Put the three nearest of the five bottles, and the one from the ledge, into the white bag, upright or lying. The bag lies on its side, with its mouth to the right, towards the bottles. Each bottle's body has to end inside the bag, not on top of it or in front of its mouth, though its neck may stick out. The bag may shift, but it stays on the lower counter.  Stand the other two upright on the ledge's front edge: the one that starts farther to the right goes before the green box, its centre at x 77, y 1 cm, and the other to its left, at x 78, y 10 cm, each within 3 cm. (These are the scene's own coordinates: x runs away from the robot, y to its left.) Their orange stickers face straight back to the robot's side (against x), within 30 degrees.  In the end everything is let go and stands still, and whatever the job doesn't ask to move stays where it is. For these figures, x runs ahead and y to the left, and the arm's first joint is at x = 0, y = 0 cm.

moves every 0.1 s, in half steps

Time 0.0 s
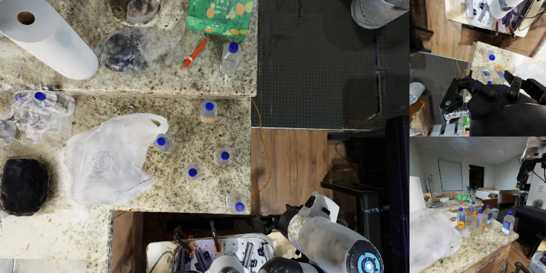C583 R548695220485599508404487477089e531635099

R477504512502502499471
R452508526502504499471
R407514550505508497474
R371518572507512496484
R346526586507514496494
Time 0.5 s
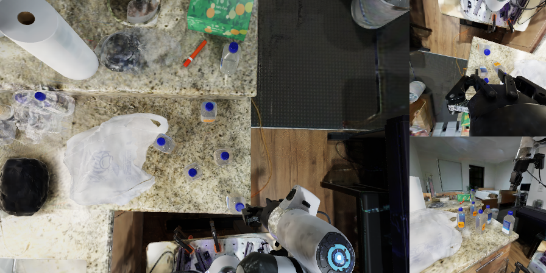C583 R535696227487599511403489479060e530634101

R338530591507516496500
R338536596509518495500
R342538598509522495500
R343540600511524496500
R344542602512526497500
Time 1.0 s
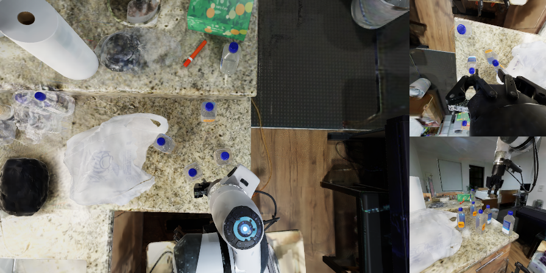C583 R505703243493598519401495490060e527628112

R343542604512526497500
R342542610512528497500
R342544614514530496500
R345546619515532494500
R363560614515530494500
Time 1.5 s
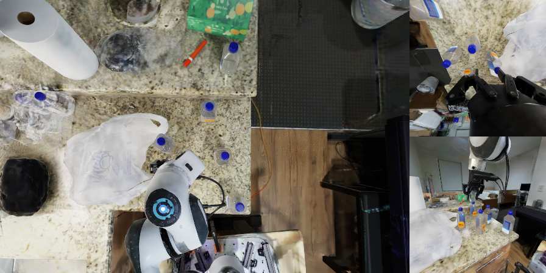C583 R476712259501596529400499507060e519623131

R376572608513530495500
R415576585508522498500
R447572564505514501500
R475544545502508503500
R492516533504506502500
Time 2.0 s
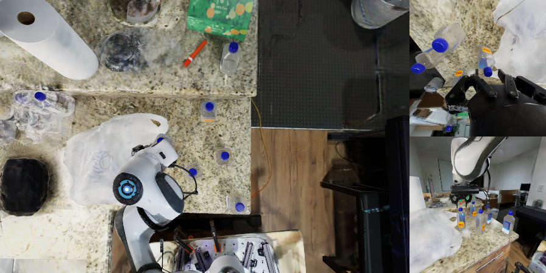C583 R463726269506595532401501517060e514623151

R495496524
R497488518
R495488515
R496490514
R497492511
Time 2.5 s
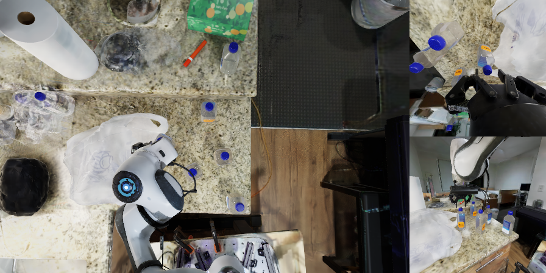C583 R462726271506594533402500518060e514623152

R500496507
R500500504
hold
hold
hold
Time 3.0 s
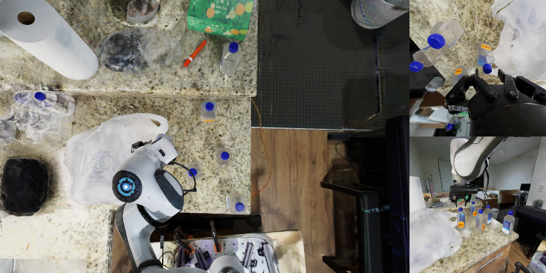C583 R462725272506594534402500518060e514623152

hold
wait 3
R499512505
R500526512
R500540519
R499548522
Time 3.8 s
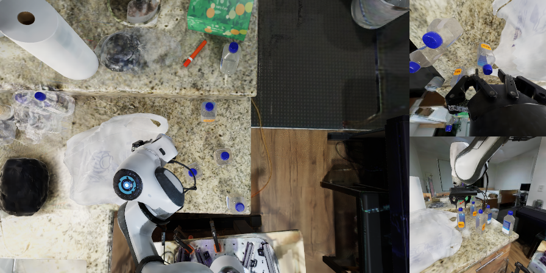C583 R462728273506594534402500518060e514624155

R499546522
R499538517
R498522513
R498510508
R500502504500500500460
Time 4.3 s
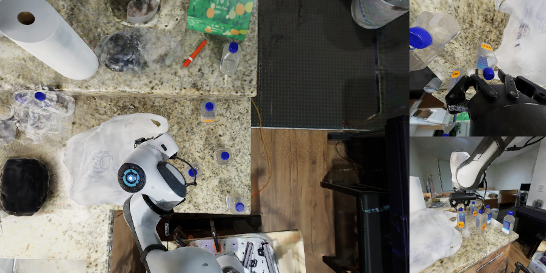C583 R462734276506594534402500518058e514625161

R501498502500500500460
R500498500500500500460
R502498499499500498460
R502500499499500498463
R502500499499500498469
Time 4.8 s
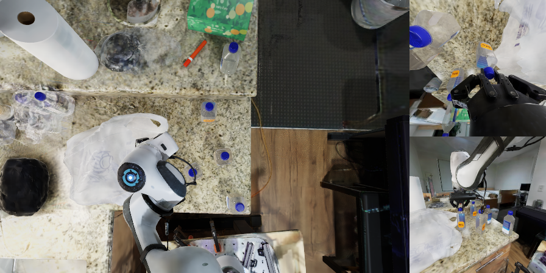C583 R462734276506594534402500518031e514625161

R502500499499500498469
R502500499499500498469
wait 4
R507480484
R513462474
R525420455
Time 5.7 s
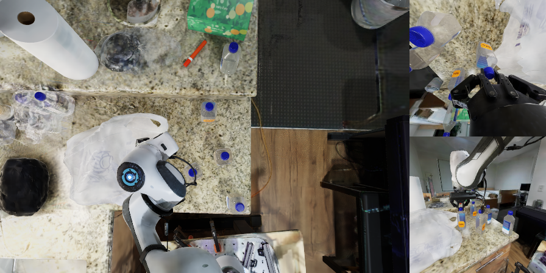C583 R463733275507594533402501519031e514625159

R538382438500496500490
R552358455501490502490
R565350476503486501490
R568358518503478501490
R565370555501472502490
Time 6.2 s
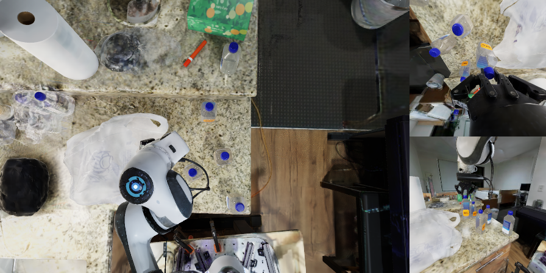C583 R473708274506594535401502514031e516623145

R552392595498468504490
R538410624496464505490
R524436651496462505490
R512456670496460505490
R503476682496460505490
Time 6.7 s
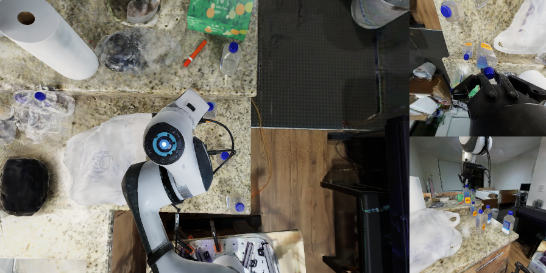C583 R482691296500593536400502494031e518624158

R496484690496460505490
R492494691496460505490
R489498690496460505490
R488520660497466506490
R486538634500472507490
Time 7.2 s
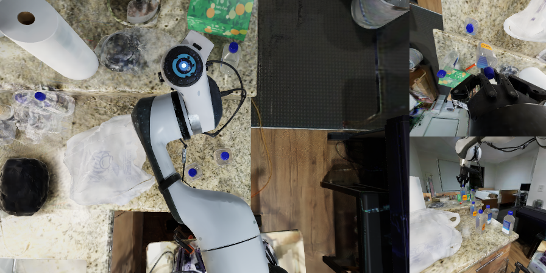C583 R484693326494594533403503474031e518635187

R485556588500480507490
R485562553501486506490
R483546526501490506490
R484528516503492505490
R484506512506494506490
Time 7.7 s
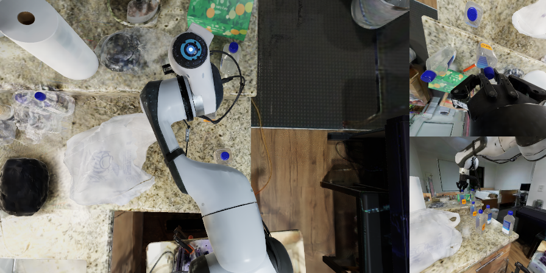C583 R484705333492595530405501470031e518643197

R485496509508494505490
R485496509506494506490
R486496508505494504490
R485496506505494504490
R485496506505494504490
R488496507505494504490
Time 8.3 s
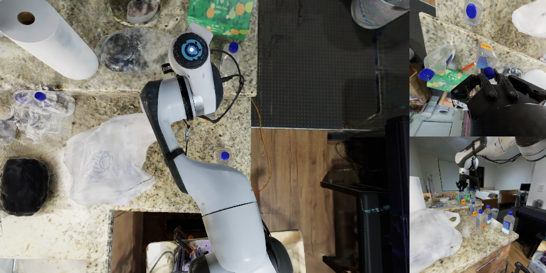C583 R483704334490595531405500468031e518644197

R493498504
hold
hold
hold
hold
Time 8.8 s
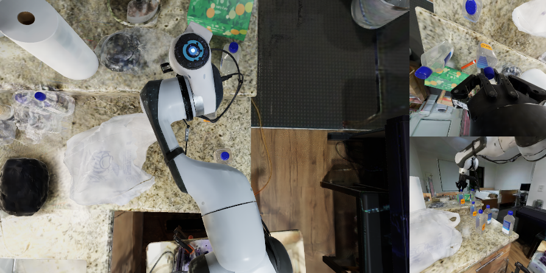C583 R482704335488594532406500467031e518644197

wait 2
R500498496
R500498496
R500498496
R501498497
R501498497
R501496497500502500529
R501498497500502500529
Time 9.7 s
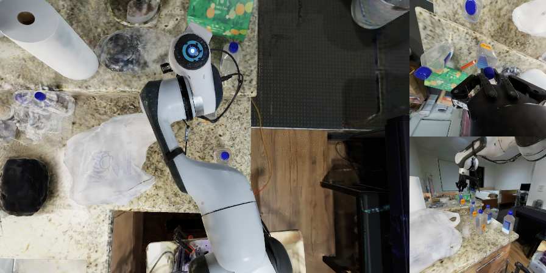C583 R482704335489594532406500467035e518643197

R501498497500502500529
R501500497500502500521
R499502498500500500512
R500502500
hold
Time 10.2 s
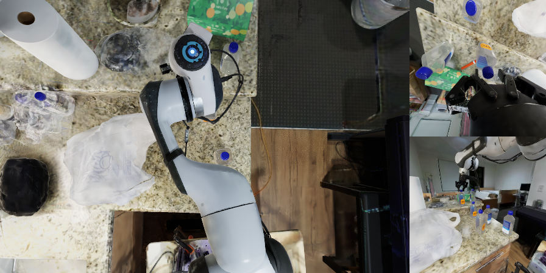C583 R482704334489594532406500467060e518643196

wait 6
R501476495
R504452491
R508408482503504501500
R513372474503506501500
R534370480503510501500
R554382489504514502500
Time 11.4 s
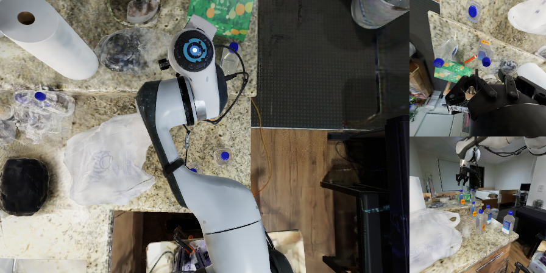C583 R484687332489592537405501470060e518639192

R593430515506518503500
R624474536509520504500
R646520555509518504500
R654548564512516505500
R641572565512512505500
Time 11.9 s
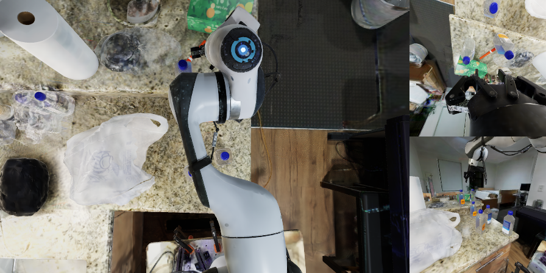C583 R509682339492589545401500483060e523638191

R625584563511508503500
R581582547508504502500
R544574532
R511548519
R497524511
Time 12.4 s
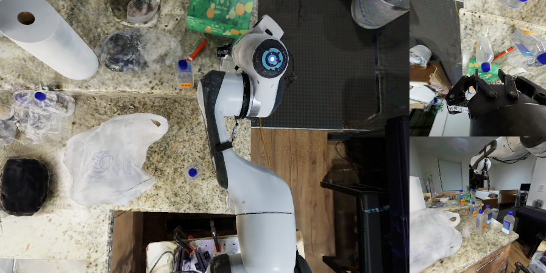C583 R524695345494587549401500488060e527640194

R495508508
R494502506
R494502506
R494502506
R496502505
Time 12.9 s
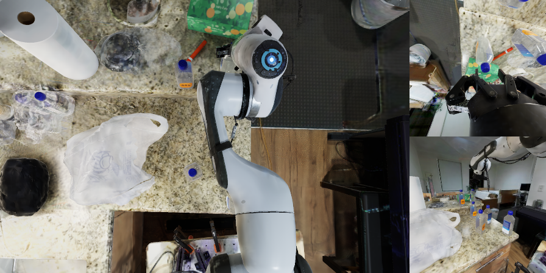C583 R523696346493587549401500486060e527641194

R499502505
R501502506
R503502505
R503500505
R501498506
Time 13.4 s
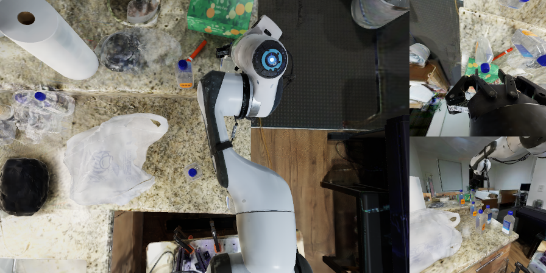C583 R523696346493587549401500486060e527641194

R500498504
R498498504
hold
hold
hold
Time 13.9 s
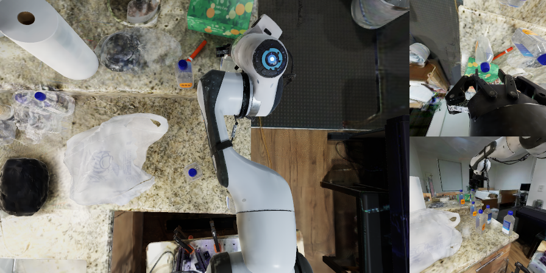C583 R523696346493587549401500486060e527641195

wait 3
R501512506500508500500
R503526512500514500500
R502538520500522500500
R503546524501528497500
R504544523500528496500
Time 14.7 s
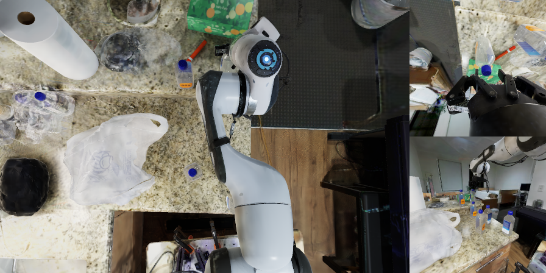C583 R523702348495587549400498494060e527643197

R504536523501526495500
R506518518502518496500
R509506511502512496500
R510498506502508496460
R509494504501508495460
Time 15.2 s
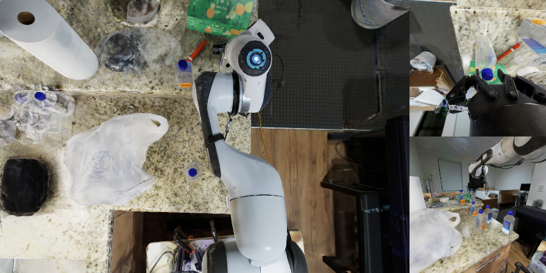C583 R522706350498587549400498500052e526645199

R508494502501506495460
R505496501501506495460
R503498501501504497462
R502500499501504497469
R503500501500502500469
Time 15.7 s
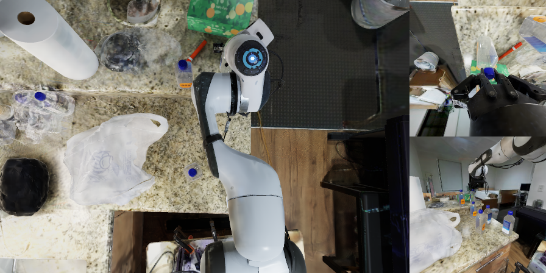C583 R523705351501587550400500503031e525645199

R503500501500502500469
hold
hold
hold
hold
R496476498
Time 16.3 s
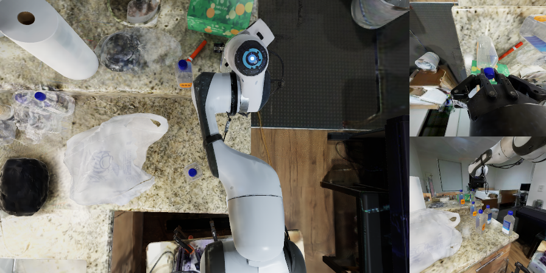C583 R523705351502587550400500503031e525645199

R494452497
R488406491
R482370481496502500490
R469354451484510500490
R457352428475520501490
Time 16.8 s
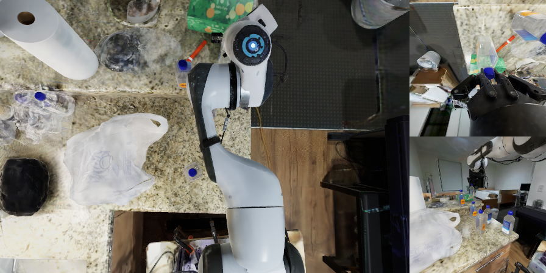C583 R520687349503587548400500506031e523644199

R442390395465532504490
R432426377457542507490
R430474365452548510490
R429502361449552512490
R434528365451556515490
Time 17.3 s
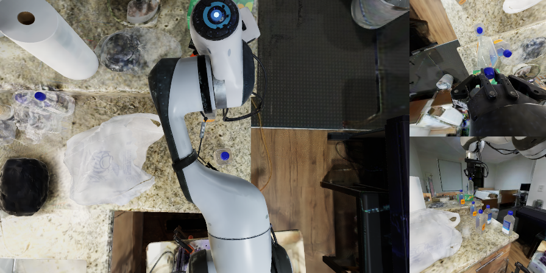C583 R506676326507597522406500534031e517643197

R437542365453556519490
R436562368455558526490
R436574364457558530490
R441592356458560532490
R444602347461562532490
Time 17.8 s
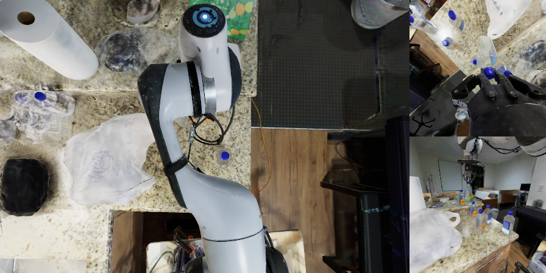C583 R494689308496600496426499567031e516641194

R449616347467562534490
R452628352473564532490
R457640356477562532490
R460646358482562532490
R465634370487556529490
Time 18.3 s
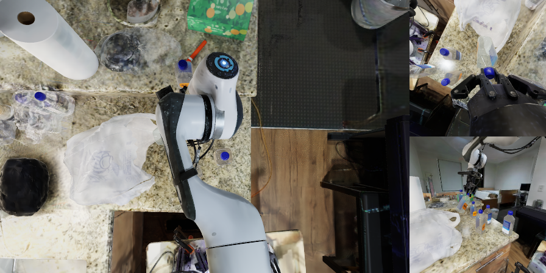C583 R485714291474596487457500590031e518632181

R471620380490550527490
R479586398493538520490
R482558415496530516490
R487526435497520511490
R488504452501512509490
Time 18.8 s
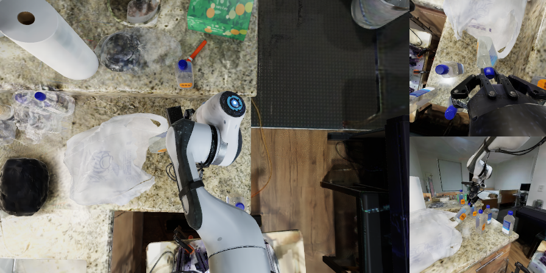C583 R483731280463592490476501597031e519628174

R489492462500506507490
R488490468500504507490
R490492471499504505490
R490494471499504505490
R492496475
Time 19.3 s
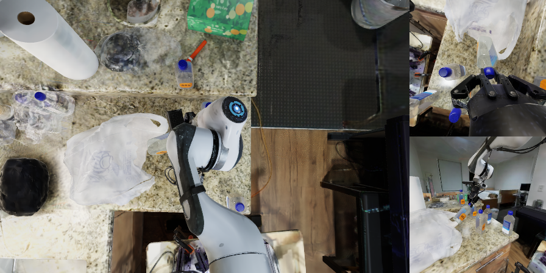C583 R482730277461592490478501598031e520627171

R494496482
R497498490
R496500498
hold
R498502504
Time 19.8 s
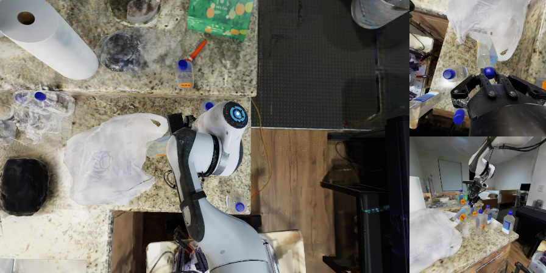C583 R482729275460591491479500598031e520626169

R499502505
R500502504
R500502504
R500502504
R500502504
R500502504
R500502504
R484518505499500505490
R468536505497502511490
R440562505496502521490
R420584503495502526490
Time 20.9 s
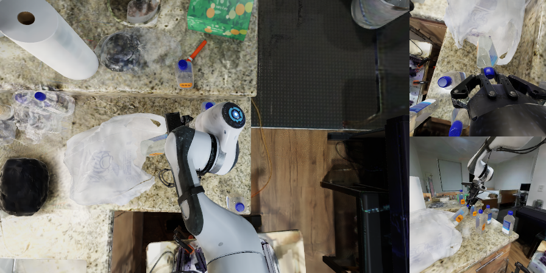C583 R475734276454588490482501598031e519628172

R413586503496500528490
R414578504497500527490
R415562506498498524490
R416546508500498523490
R416536510500496523490
